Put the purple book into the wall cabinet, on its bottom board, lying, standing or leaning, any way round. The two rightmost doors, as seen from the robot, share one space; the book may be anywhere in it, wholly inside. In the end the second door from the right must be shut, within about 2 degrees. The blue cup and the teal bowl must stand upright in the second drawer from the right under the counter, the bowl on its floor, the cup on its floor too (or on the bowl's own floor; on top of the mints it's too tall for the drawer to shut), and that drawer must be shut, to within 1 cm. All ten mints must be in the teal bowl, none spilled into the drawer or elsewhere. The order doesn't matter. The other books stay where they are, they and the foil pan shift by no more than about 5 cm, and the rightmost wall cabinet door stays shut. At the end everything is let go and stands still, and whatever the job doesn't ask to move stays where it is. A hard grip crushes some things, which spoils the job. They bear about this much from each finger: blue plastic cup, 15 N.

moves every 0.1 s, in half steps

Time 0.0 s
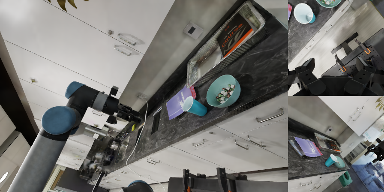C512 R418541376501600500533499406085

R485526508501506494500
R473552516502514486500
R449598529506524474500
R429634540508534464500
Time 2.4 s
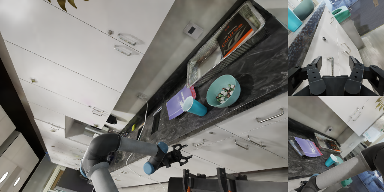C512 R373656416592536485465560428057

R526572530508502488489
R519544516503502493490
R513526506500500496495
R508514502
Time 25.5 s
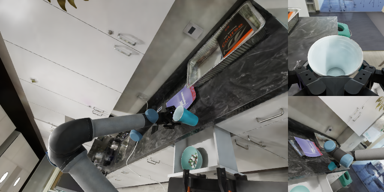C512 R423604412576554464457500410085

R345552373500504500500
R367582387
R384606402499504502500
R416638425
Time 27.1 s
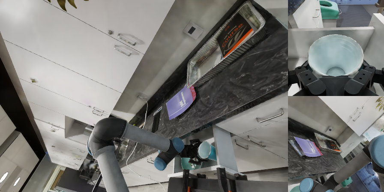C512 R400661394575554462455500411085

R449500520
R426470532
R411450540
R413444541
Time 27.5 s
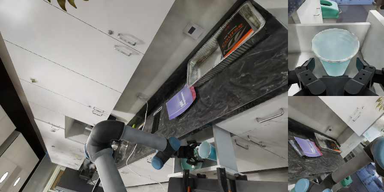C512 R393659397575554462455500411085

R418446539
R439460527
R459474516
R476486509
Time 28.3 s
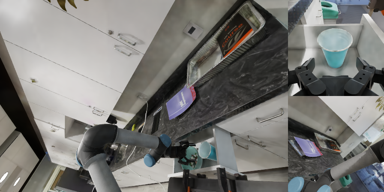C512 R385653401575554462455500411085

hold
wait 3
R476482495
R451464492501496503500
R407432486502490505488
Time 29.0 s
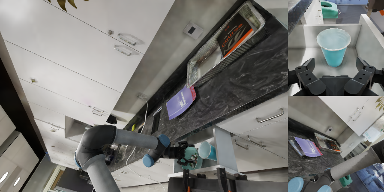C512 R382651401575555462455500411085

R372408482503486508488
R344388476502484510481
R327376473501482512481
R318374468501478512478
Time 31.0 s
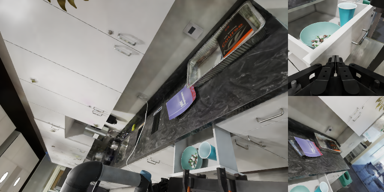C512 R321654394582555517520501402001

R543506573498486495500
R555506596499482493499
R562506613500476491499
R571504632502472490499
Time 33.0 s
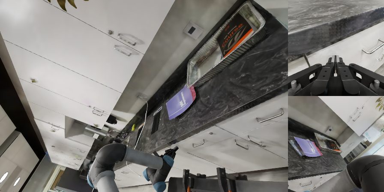C512 R345655444576547544550501413001

R505504498
R504502497
R503500499
hold
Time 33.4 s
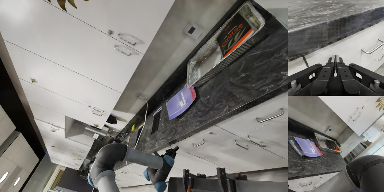C512 R346655444577547544549500413001

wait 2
R481486480
R462472463
R465442448501496498499
R473414439503494499499
R511378443504490497499
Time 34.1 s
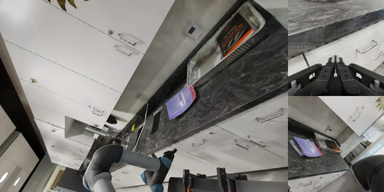C512 R343650438577547544550500413001

R546352449505488498499
R577330454505486498499
R597316457507486499499
R607308459507484499514
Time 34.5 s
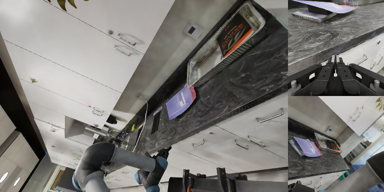C512 R351631433575545549554501416001

R613306460507484499500
R616304459507484499500
R618304460507484499500
R618304460507484499496
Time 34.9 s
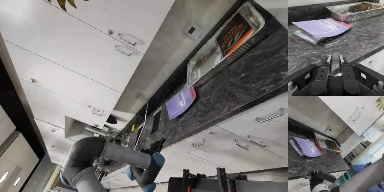C512 R365609428572544554560502420015

R618304460508484497491
R618304464508482497495
R619304467508480497495
R621304477509476495500
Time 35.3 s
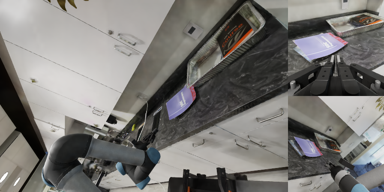C512 R380585424568542560565504424006

R624304485511472494506
R626306495514468493500
R628308504515464492500
R629310516518460491506
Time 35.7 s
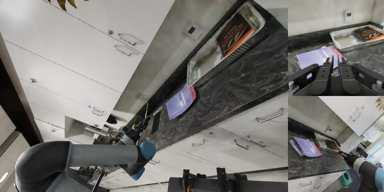C512 R394565423562538569572506431010

R630312525518458491506
R631314537520452490506
R632318544523450489506
R633320555524444487500
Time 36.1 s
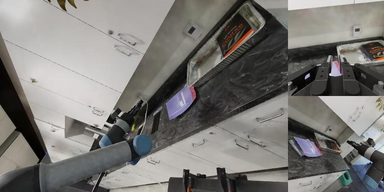C512 R412541428547530583585508448016

R633322564526442486500
R633324569526438486509
R634326573526438486509
R635328576526436486507
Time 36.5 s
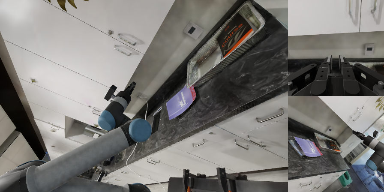C512 R428521437527518595596507472018

R635330576526436486507
R633336575526438486505
R629342573526440488500
R606368580522448490500
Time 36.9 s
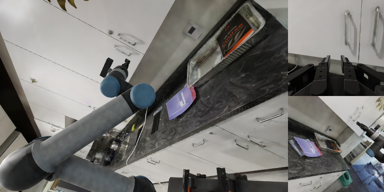C512 R445501447502506600600503497024

R584392590517458492500
R553426591511470494496
R528454588506480496495
R509474566504488497495
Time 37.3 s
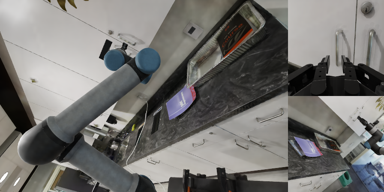C512 R453491457489501599599500511024

R499486546503494499495
R494492526
R493494515
R494496508
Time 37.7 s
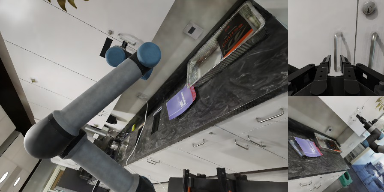C512 R454490461487500599599500513020

R493496506
R494498504
R495498502
hold
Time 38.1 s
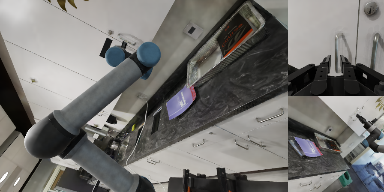C512 R453489461487500599599500513020

hold
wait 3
R500498520
R497496540
R493496552
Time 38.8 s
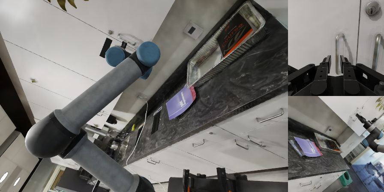C512 R453489462487500599599500513020

R489496557
R484498534500502500500
R478500510500504500500
R466502473500510500500
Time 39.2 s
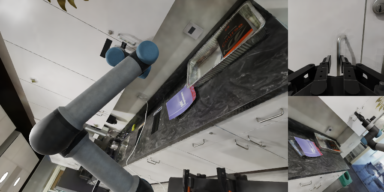C512 R451489468488499599599500512021

R455502446500516500500
R431500415500522500500
R411500392500528500500
R386500374500532500500
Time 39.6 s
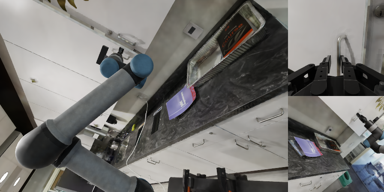C512 R445489459497500600600500503021

R365500362500536500500
R347500360500538500500
R332500362500540500500
R319500372498540499500
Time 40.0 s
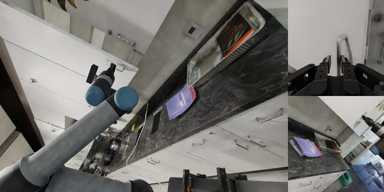C512 R429488443514500599599501486021

R311502379498542499500
R307504393493542501500
R308504402490540502500
R318506417487538505500
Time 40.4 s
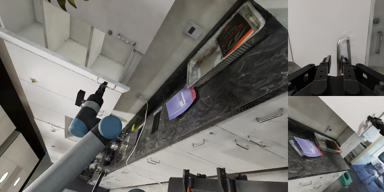C512 R409488431529501596596501471021

R326506428484536506500
R335506441484534506500
R339504452481534507500
R334502463483534508500
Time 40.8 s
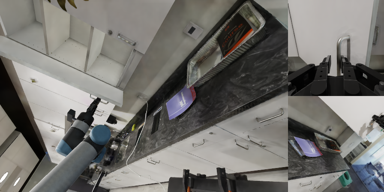C512 R386489423545509589589501455021

R326500470483536508500
R312500481482538509500
R301500491482540509500
R302500503482540509500
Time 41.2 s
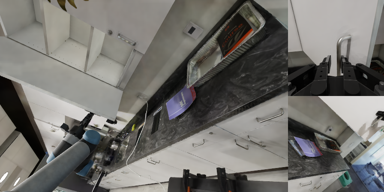C512 R365490422557519580581501441021

R308498510484538510500
R337496514488532508500
R363494516490528507500
R406494512495518502500
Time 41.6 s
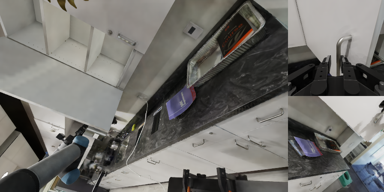C512 R345490423567526569572501430021

R441496508497512501500
R469498505498506499500
R484498501
R493500501
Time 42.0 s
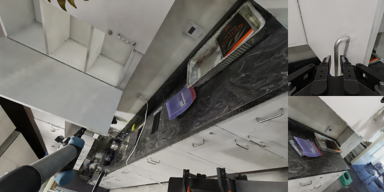C512 R340489424569527567569500428020

hold
hold
hold
hold
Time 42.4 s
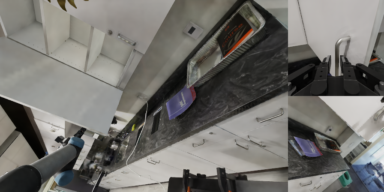C512 R339489424570527566569500428020

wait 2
R485492480
R468484461
R446488435504500506500
R428492413508502512500
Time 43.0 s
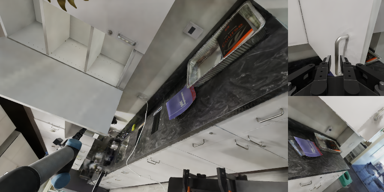C512 R336489420570527566569500428020

R434528410517504530500
R445562410526504543500
R468612417534506564500
R488654426541508578500
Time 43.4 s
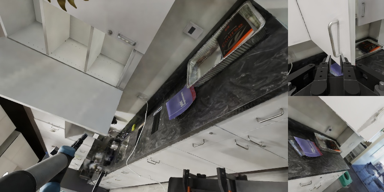C512 R329493411567531568567514427020

R511684443538508588500
R528702458537506592500
R551708480529504589500
R569708499522502585500
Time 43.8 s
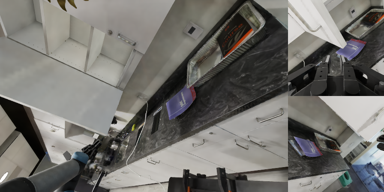C512 R331518405554544572551551431020

R586700520513498577504
R599690537507496570500
R610678553500492562500
R620670565496490556500
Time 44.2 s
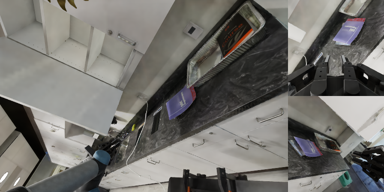C512 R341540408540554574536565433023

R625662573492488549509
R628658580491488547507
R629656584494488546500
R630656587496490547500
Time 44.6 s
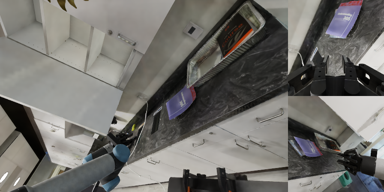C512 R357562419522564573523570432030

R626656589501492549500
R625658591505494551500
R618658592510500553500
R614658593517504554500
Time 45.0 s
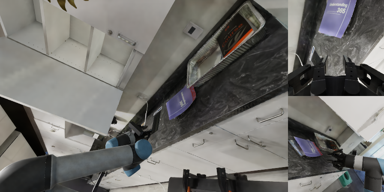C512 R372581431506566575510574433031

R605654591522508557500
R599650590528512557500
R591646589532516559500
R586642586537520559500
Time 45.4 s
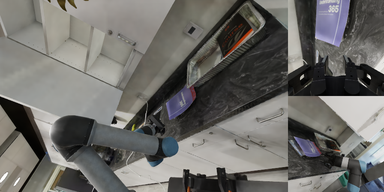C512 R384599443495558581489580442031

R570632588536522554500
R556622588534522549500
R536596583525516536500
R520576575516510523500
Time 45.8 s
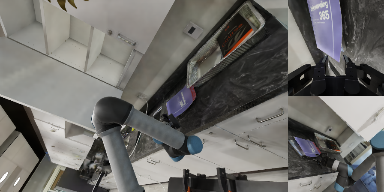C512 R391613454492545589467583455031

R510548555509506513500
R504530535504502506500
R500516520
R498508508
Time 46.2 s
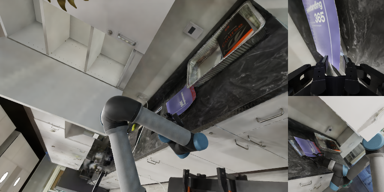C512 R392618459491542590464583458031

R498504504
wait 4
R497506516
R494514532497502501500
R493518543
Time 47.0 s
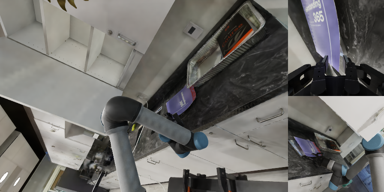C512 R392619460491542590463583458031

R492522549
R494524550
R494524550
R496518538
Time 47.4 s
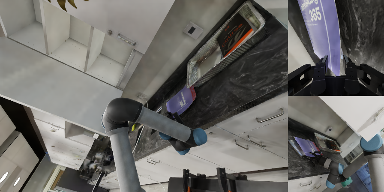C512 R391622467492543590463582457031

R498512528
R501490518500502500500
R503470512501506498500
R504452511508510497493
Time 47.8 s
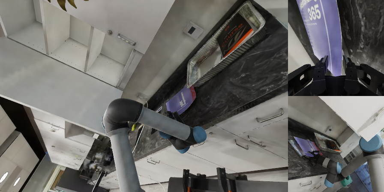C512 R391622470493543590462582457031

R507438510516516494493
R506432511528522491487
R506430511541526488487
R502444510546526486490
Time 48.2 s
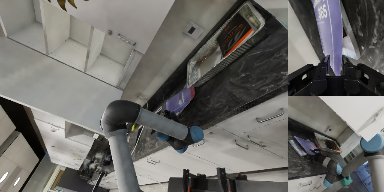C512 R392616471500537593462586466025

R499458506546524486494
R499462502536518488479
R498460499528512491482
R496440489525508485482
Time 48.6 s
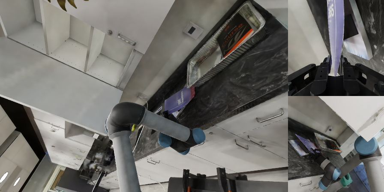C512 R392610472511519598465592486015

R496418480525504481482
R496412476524502478489
R496410476522502477495
R498428481517502482494
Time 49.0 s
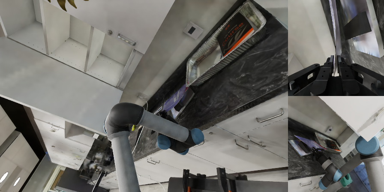C512 R391602469513510599471596494007

R499448488513502486493
R499464493509500491493
R500474496505500494493
R499480497504500495493
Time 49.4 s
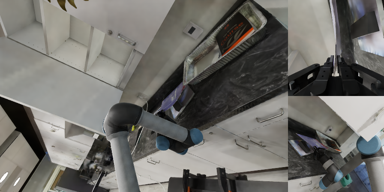C512 R391599468514506599475597497007

R501482498
R501486498
R500490500
R500494500
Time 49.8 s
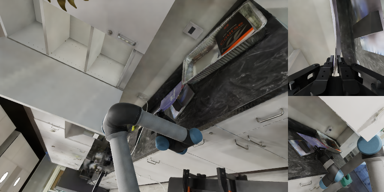C512 R391597468514505599476597499007

hold
hold
hold
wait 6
R499514502499500506493
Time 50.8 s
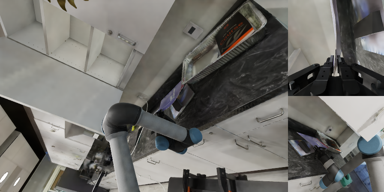C512 R391596468514504599476597499007

R496526503501500512493
R494536504501500516493
R492544503502500519493
R483542499502502519493
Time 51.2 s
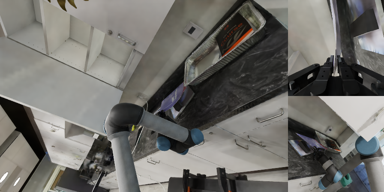C512 R390600468514505599471596499007

R476540495503502517493
R458528487503500512493
R441516479501500507493
R433492469500500500493
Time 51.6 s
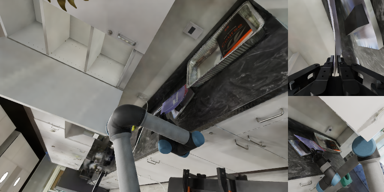C512 R386603467514505599465594500007

R431472459500500496493
R440440450499500488494
R450412441498498481495
R462406445499498479495
